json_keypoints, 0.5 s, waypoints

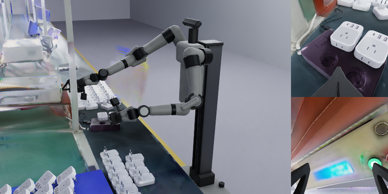R 740 -240 181, 82 -35 -45, 55 71 45, 89. L 540 75 84, 33 -85 -40, -93 -37 0, 0. Camera 921 1695 819, -32 -88 -34, -94 35 0
{"right": {"points": [642.0, -197.9, 235.7, 710.5, -278.6, 157.0, 770.3, -201.3, 205.7]}, "left": {"points": [500.3, 177.5, 133.0, 531.0, 71.7, 84.5, 549.6, 79.0, 84.5]}}

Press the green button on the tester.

{"right": {"points": [644.2, -196.8, 233.0, 712.4, -277.5, 154.1, 772.5, -199.5, 202.4]}, "left": {"points": [500.2, 177.5, 133.1, 531.1, 71.8, 84.6, 549.7, 79.1, 84.6]}}
